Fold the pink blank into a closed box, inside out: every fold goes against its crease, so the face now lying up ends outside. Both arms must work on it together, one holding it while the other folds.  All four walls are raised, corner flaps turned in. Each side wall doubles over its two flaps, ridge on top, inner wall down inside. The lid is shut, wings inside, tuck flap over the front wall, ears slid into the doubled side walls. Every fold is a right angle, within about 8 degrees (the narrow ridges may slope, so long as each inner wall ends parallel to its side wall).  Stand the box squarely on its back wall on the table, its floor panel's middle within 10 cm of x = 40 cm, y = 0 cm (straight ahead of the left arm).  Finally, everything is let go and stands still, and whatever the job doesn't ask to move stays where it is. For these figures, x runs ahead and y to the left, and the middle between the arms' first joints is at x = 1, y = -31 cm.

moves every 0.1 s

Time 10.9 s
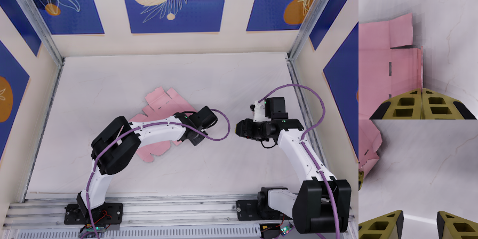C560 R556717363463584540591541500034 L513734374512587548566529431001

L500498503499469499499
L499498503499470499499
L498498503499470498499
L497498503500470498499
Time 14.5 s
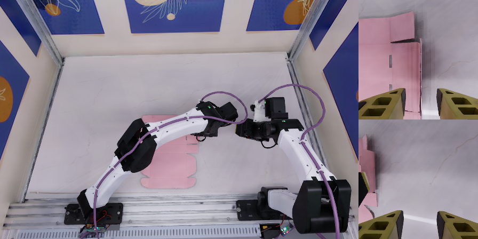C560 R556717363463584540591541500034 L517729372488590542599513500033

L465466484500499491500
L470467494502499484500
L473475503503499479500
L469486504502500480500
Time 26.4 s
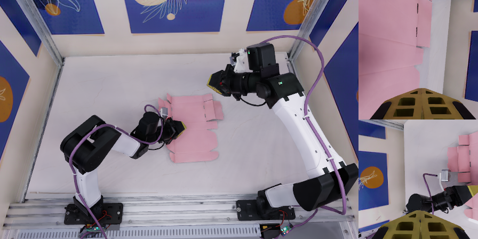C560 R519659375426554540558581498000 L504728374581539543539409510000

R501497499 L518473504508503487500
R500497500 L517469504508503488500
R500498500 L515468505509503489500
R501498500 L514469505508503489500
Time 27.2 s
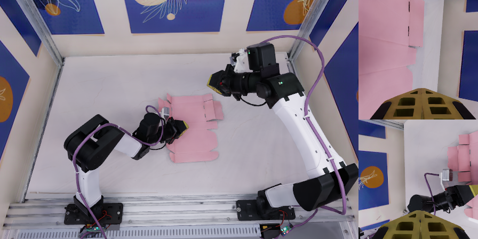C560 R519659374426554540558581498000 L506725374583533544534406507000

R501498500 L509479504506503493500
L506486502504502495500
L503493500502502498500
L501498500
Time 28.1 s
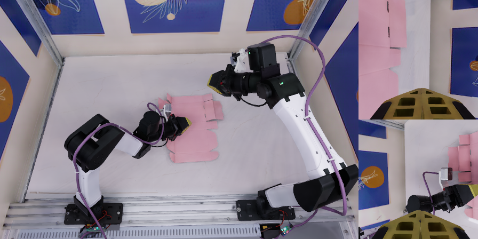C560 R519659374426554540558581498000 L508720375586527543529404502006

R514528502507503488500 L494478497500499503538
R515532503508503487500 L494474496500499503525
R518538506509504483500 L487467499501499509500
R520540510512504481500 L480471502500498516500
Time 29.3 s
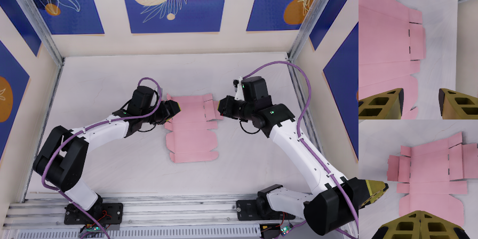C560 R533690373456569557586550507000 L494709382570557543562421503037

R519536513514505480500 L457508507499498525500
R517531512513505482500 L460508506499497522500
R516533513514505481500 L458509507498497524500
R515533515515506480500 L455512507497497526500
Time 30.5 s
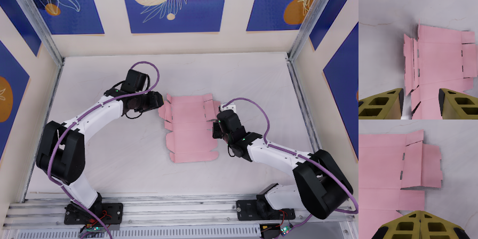C560 R537723377490565576599505509000 L474711392539580546589455503037

R508516509507505493500 L485510493495498507500
R508514508506505495500 L485509494496498506500
R507519506504504495500 L488507495496498505500
R507521503502503495500 L491505496497498504500
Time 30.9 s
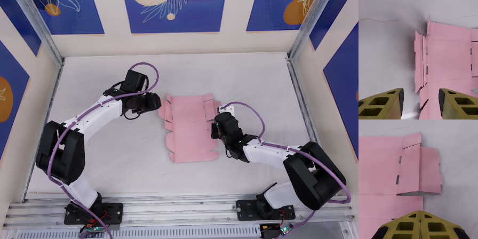C560 R537726379492561579600504507000 L471713391534583544591459506037

R507519501501503495500 L496503497
R507516501502503496500
R507517501501503496500
R508519500501502495500 L502498501
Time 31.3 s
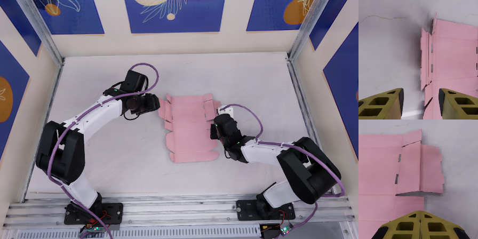C560 R537729380492561579600504507000 L470713390532584543592461507037

R508519499500502495500 L502499501
R508515498500503495500
R508513498500503495500
R509511498500503496500
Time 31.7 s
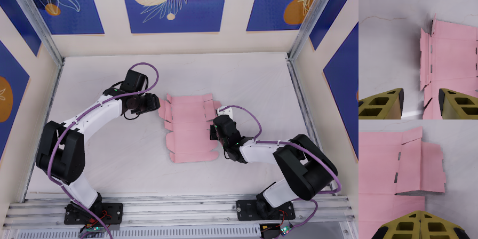C560 R536730380492560579600504508000 L470713390532584543592461507037

R509511498500503495500
R510512498500503495500
R510512497499503495500
R509511497499502496500
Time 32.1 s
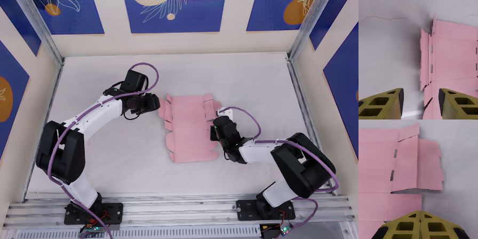C560 R537732380494561579600502506000 L470713390532584543592461507037

R506505499500501497500
R503502500
hold
hold
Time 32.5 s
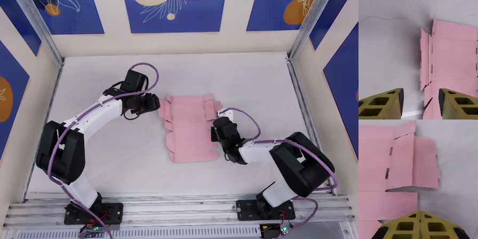C560 R538733380496560580600500506000 L470713390532584543592461507037

hold
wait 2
L504510506501500494500
L508520512501500489500
L511528517502500486500
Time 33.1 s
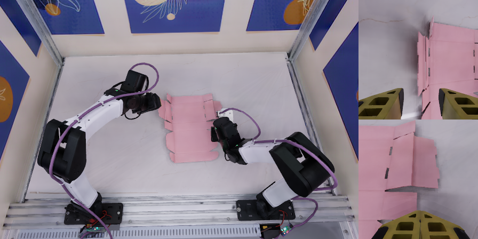C560 R539733380496560580600500506000 L471716392535583544590458507037

L510532515501500485500
L510525514501500485500
L512515512503500488500
L512509511503500491500
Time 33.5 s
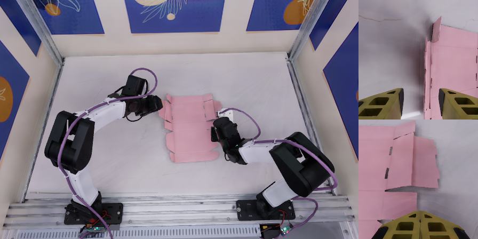C560 R539733380496560580600500506000 L473724396543579544586449508037

L510509508502500494500
L507508503501501496500
L507508502501501497500
L508506502501501497500
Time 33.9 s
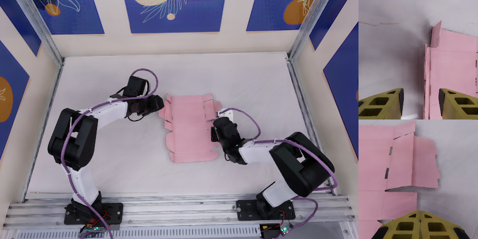C560 R539733380496560580600500506000 L474726398544578545585448508037

L508507503501501497500
L507508504501501497500
L508506504501501497500
L508502503502501497500
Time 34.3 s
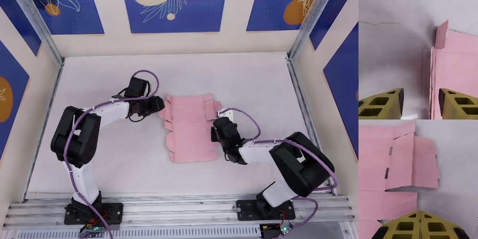C560 R539733380496560580600500506000 L474730399543579544585448509037

L507499502502501497500
L507497502502501497500
L507497501502501497500
L507497501502501497500
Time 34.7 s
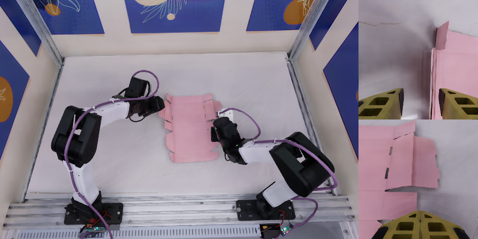C560 R539733380496560580600500506000 L475730400544578545585448509037

L507497501502501497500
L506498500501501498500
L504500499
L502501498
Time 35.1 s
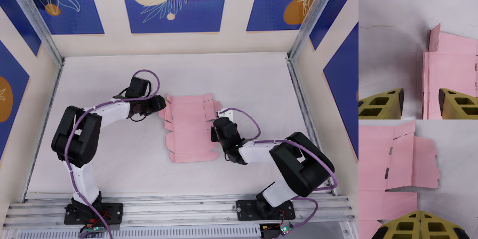C560 R539733380496560580600500506000 L476729400545577546584446508037

L500502498
L500502498
L499502498
L499502498
L499502498
L499502498
L499502498
L499502498
L499502498
L499502498
L499502498
L499502499
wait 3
L500501499500500500462
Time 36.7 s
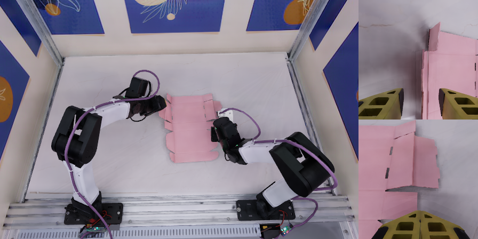C560 R538733380496560580600500506000 L476729400546576546584446508027

L500501499500500500462
L500501500500500500483
hold
hold
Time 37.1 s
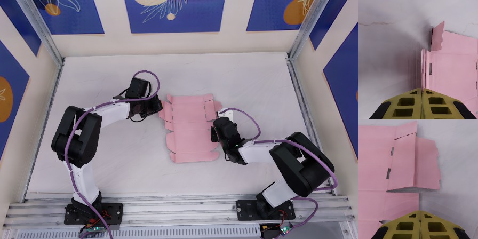C560 R538733380496560580600500506000 L476729399546577545584446508001

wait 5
R498508506 L496504501500500503499
R497515512 L493508500500500506499
R494519518 L491513500500500508499
R492510523504499503500 L489515500500500510499
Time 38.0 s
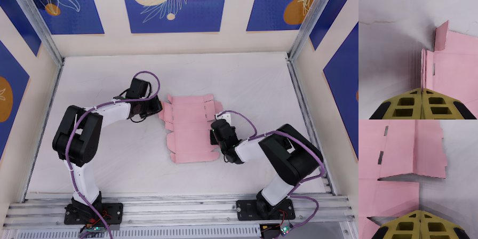C560 R538741380497564577600497506000 L476731400544578545585448508001

R491500526506500504500 L490515500500500510499
R494500517504499502500 L492510499500500508499
R496500510 L496506498500502505499
R498500510 L499503496499503503499
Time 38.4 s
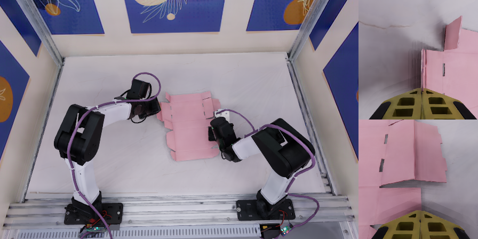C560 R537741384496560580600499506000 L473734401538580546587452510001

R498500513 L500502496499503503499
R498500516 L500503496499503503499
R499500517 L501502495499504502499
R499501515 L502502494499504502499
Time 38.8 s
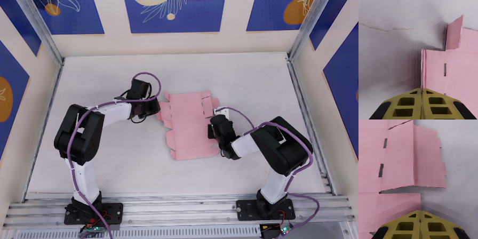C560 R536740387495560580600500506000 L473734401537580547588454510001

R500502514 L503502494498504501499
R499503513 L502502495498503501499
R499502512 L502502495498502501499
R500503509 L502501496
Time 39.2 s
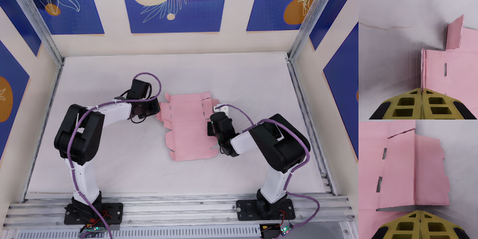C560 R536741390495559580600500506000 L473734401537580547589454509001

R500502506 L501501496
R500502506 L502501497
R501502506 L502501497
R501502506 L502501497
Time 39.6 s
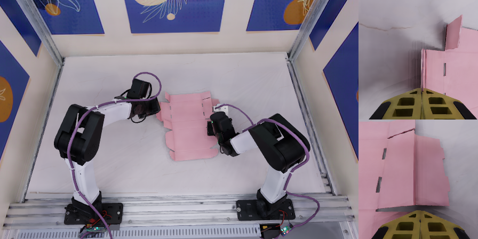C560 R536741390495559580600500506000 L473734401537581547589455509001

R501502505 L501502497
R501502505 L502502497
R501502505 L501502497
R501502504 L501502497
R501502504 L502502497
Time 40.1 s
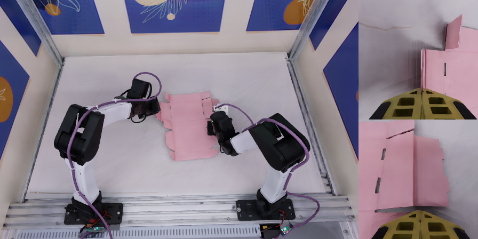C560 R536741390495559580600500506000 L473734401537581546589455509001

R500502504 L502501498
R500502504 L502501498
R500502503 L501501498
R500502503 L501501498
R500502503 L501501498
R500502503 L501501498
R500502503 L501501498
R500502503 L501501498
R500502503 L501501499
R500502503 L501501498
R500502503 L501501499
R500502503
R500502503
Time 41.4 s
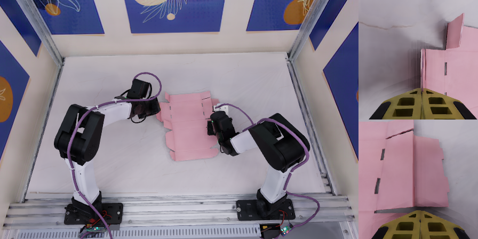C560 R536741391495559580600500506000 L473734400536581546589455509001

R500502503
R500502503
R500500502
R500497500
R500498500
R500498500
R500498500
R500498500
R500498500
R500498500
R500498500
R500498500
R500498500
R500496500
R500495500
R500495500
R500495500
R499495500
R499495500
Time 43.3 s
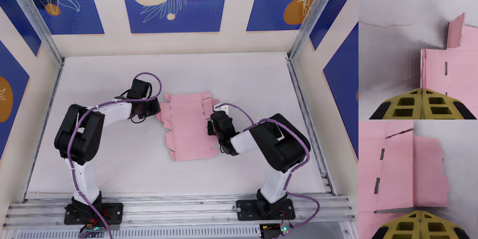C560 R536741390495560580600500506000 L473734400537581545589455508001

R499495501
R499495502
R498495502
R498495503
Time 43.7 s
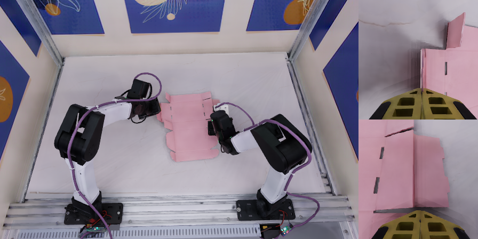C560 R537741390496562579600498506000 L473734400538581545589454508001

R498495503
R498495503
R498495503
R498495503
R498495503
R498495503
R498496503
R498496503
R498496503
R498496503
R498496503
R498496503
R498496503
R498496503
R498496503
R498496502
R498496502
R498497499
R499497496
R499498492
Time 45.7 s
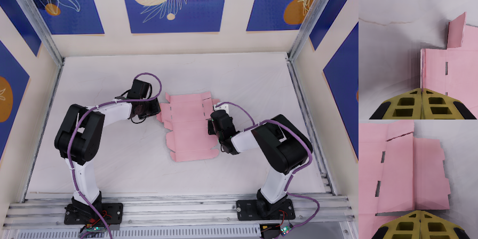C560 R537739391495560580600499506000 L473734400537581545589455508001

R501500489
R503501486
R504503482497501498500
R505505479495500498500 L499499502
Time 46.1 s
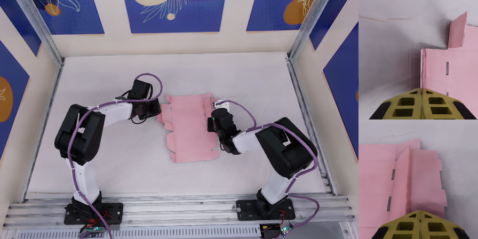C560 R535733392493555583600503507000 L474735398538582543589455507001

R507509477494501497500 L498498503
R510518476491502495500 L495497507502498500499
R511527476489502494500 L493496510503497500499
R513532476488502493500 L494496509503497500499
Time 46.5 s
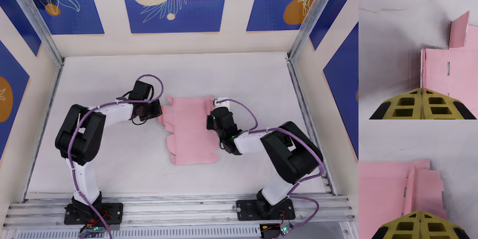C560 R533728392490552585600505508000 L475735397539582542589455506001

R514533477488502492500 L496496508503497500499
R514532477488502492500 L496496508503497500499
R514532477488502492500 L496496508503497500499
R513529479489502493500 L496496507503498500499
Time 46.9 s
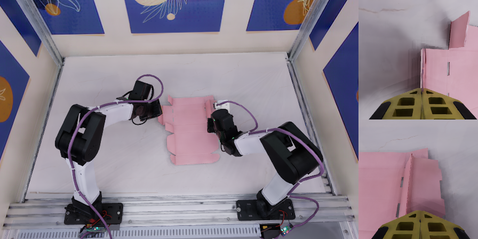C560 R535732389491556582600503508000 L475735397539582542589455506001

R510520485492502495500 L497496507502498499499
R508512492495502496500 L498496506
R505506497498502497500 L499497505
R503502499 L501497503
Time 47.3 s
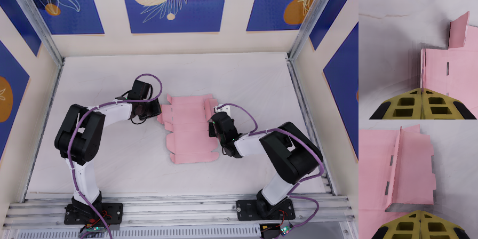C560 R537736386495561579600500507000 L474735398539582543589454507001

L501497503
L501498502
L501498501
L501498501
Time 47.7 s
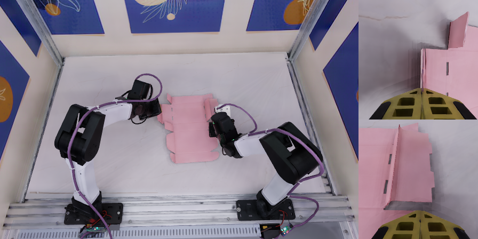C560 R537736386496561579600499506000 L474735399539581543589454507001

L501498501
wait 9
R499507501
R498513502
R498513502
R498507502
R497498508503499502500
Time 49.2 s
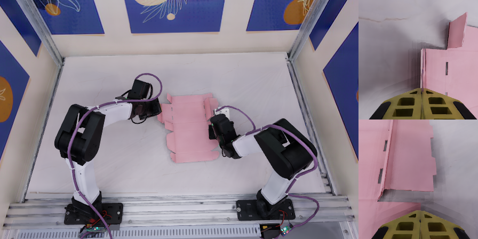C560 R538740385497563578600498506000 L474734399539581544588454507001

R496495513503499503500
R496496516503499502500
R495496519502499502500
R495494519503499502500
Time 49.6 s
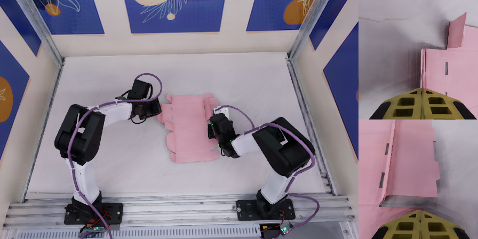C560 R537740387497562578600498506000 L474734399539581544588454507001

R496494515502499502500
R494491511502498502500
R491487510502498502500
R488484510502498502500
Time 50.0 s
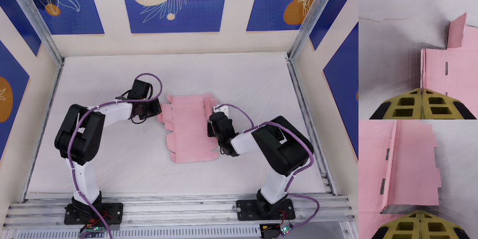C560 R536740388497562579600498506000 L474734399539581544588454507001

R486483508
R486484506
R485485504
R487484505
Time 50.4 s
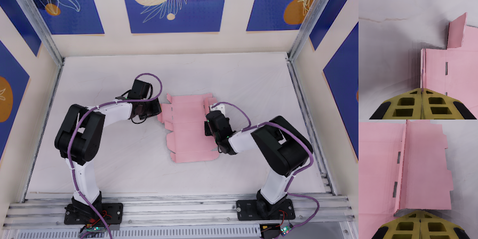C560 R533739389495562578600498508000 L474734399539581544588454507001

R489483506
R490483506502502502500
R490483506503502502500
R492483507503502502500
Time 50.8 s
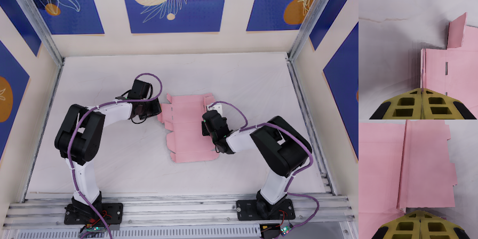C560 R530738388495563578600498508000 L474734399539581544588454507001

R495485507503502502500
R497485507503502502500
R497486507503501502500
R497486507503501502500
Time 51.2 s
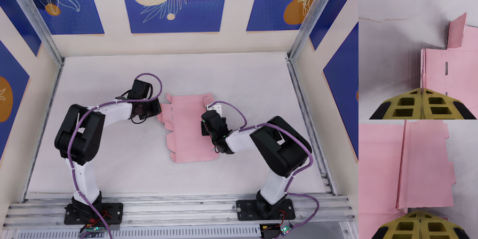C560 R530738388495563578600498507000 L474734399539581544588454507001

R497486507503501502500
R497486507503501502500
R497488506502501502500
R499494503
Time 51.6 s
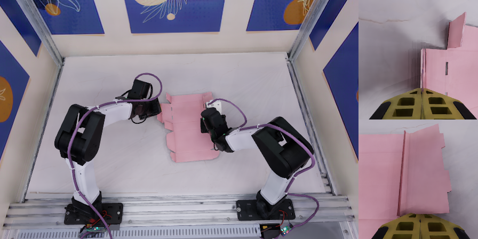C560 R529734390495561579600500507000 L474734399538581544589454508001

hold
hold
hold
R501501489
R502503478
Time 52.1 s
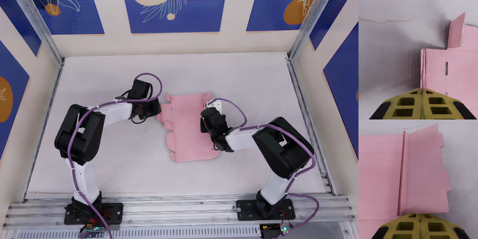C560 R528733389495560580600500506000 L474734399538581544589454508001

R502503479
R505508483
R513506491498500498536
R519504493498500498536
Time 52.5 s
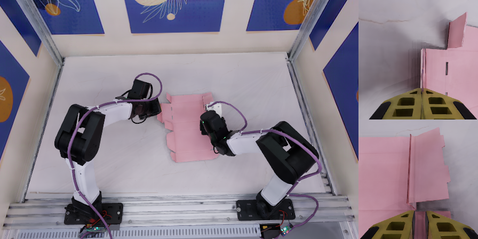C560 R528731386494559581600502507023 L474734399538581544589454508001

R524500493497499499523
R526499495496499500500
R525502494490495506500
R521506491485492511500
